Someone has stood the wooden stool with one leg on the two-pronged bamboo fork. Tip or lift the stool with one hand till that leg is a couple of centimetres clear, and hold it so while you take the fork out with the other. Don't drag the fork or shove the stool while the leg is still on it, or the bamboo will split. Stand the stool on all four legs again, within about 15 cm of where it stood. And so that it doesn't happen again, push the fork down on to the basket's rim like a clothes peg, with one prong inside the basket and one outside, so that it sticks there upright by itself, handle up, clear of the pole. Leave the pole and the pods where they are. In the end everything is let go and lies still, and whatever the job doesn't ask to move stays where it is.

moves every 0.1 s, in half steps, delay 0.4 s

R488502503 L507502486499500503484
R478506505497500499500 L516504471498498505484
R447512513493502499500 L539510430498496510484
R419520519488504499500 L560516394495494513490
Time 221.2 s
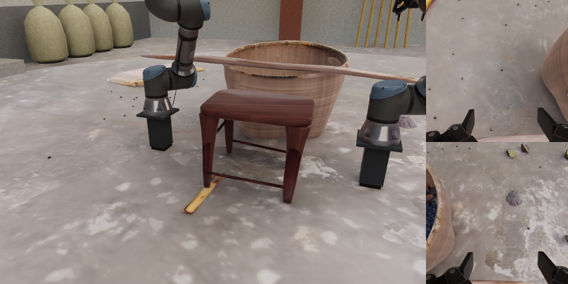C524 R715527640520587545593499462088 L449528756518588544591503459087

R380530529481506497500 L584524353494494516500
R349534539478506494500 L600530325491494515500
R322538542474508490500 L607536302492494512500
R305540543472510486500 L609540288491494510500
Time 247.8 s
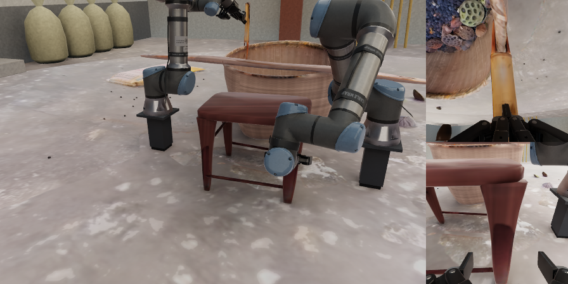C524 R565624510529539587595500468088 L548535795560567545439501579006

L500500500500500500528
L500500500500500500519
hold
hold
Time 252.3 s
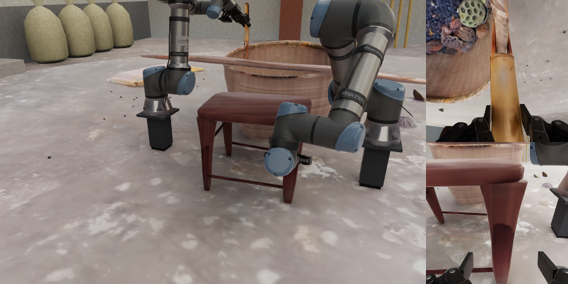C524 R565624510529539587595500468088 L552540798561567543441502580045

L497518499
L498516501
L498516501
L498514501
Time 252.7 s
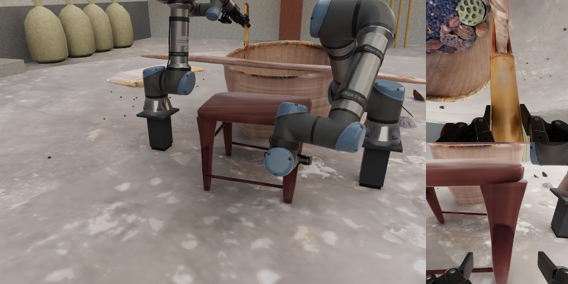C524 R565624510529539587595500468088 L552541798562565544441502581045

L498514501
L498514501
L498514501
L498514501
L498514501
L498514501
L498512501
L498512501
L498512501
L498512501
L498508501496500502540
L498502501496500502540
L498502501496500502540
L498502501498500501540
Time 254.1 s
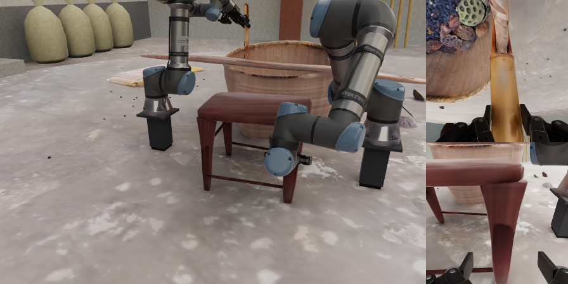C524 R565624510529539587595500468088 L551542798562566544441502581045

L489488494498500501540
L479474487500500500522
L456442469500500500507
L436412454
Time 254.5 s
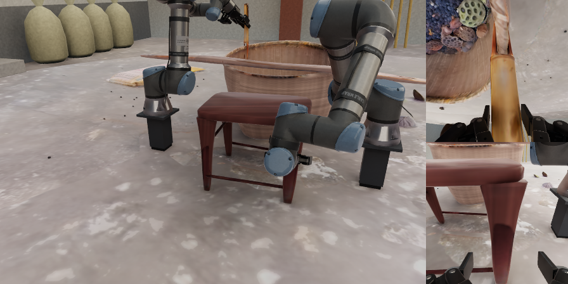C524 R565624510529539587595500468088 L551542797561566543441503580056

L423394444
L417382441
L430396450
L445414459
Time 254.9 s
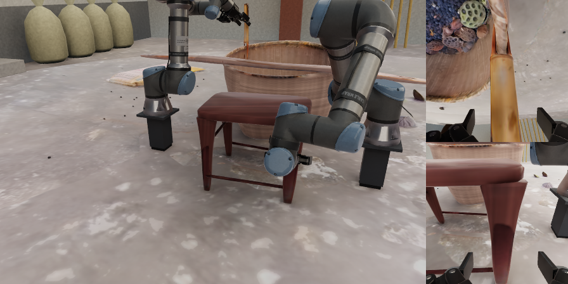C524 R565624510529539587595500468088 L549539796561567543441503580087

L464440472
L477462484
L490478491
L494488496
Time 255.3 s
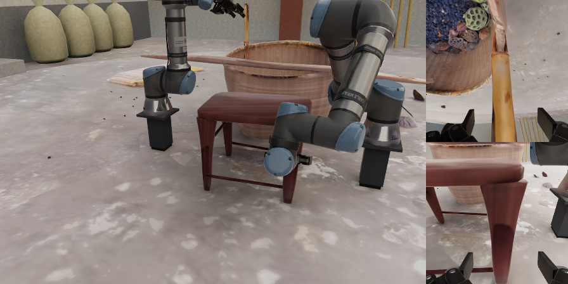C524 R565624510529539587595500468088 L540526790561567543441503580087

L497492499
L499496498
hold
hold
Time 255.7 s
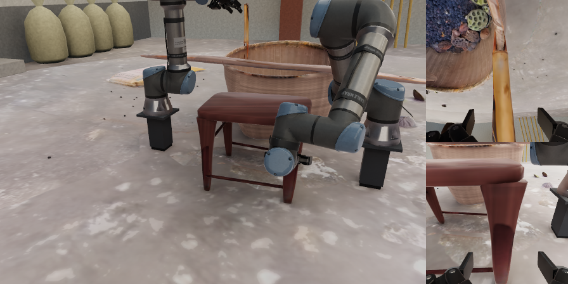C524 R565624510529539587595500468088 L536521787561567543441503580087

hold
hold
hold
hold
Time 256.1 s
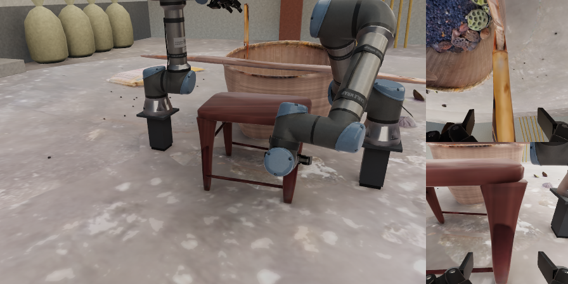C524 R565624510529539587595500468088 L536520787561567543441503580087

hold
hold
hold
hold
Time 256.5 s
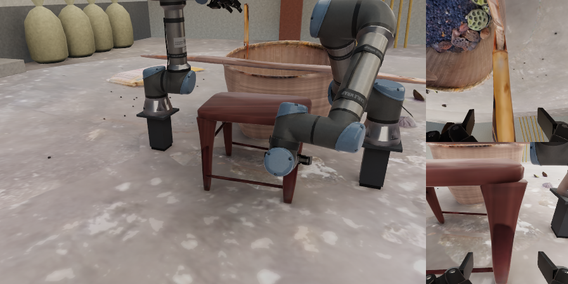C524 R565624510529539587595500468088 L536520787561567543441503580087

hold
hold
hold
hold
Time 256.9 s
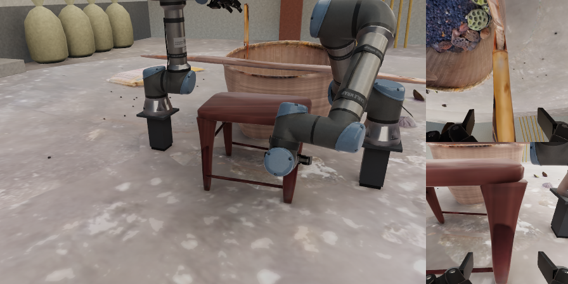C524 R565624510529539587595500468088 L536520787561567543441503580087

hold
hold
hold
hold
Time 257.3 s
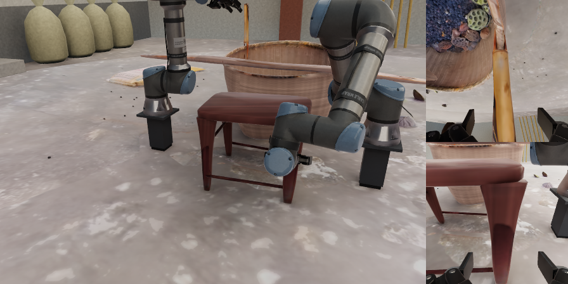C524 R565624510529539587595500468088 L536520787561566543441503580087

done
